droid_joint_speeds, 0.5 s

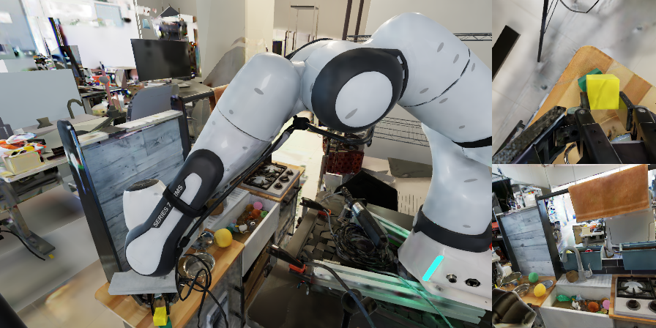R joints 41 59 -8 -90 26 146 67, 540 384 60, -9 12 -99, 80 60 0, 29. Camera 143 604 669, 49 -75 -44, -84 -54 0

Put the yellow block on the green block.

[0.03, -0.03, -0.03, -0.05, -0.03, 0.00, 0.02, 0.43]
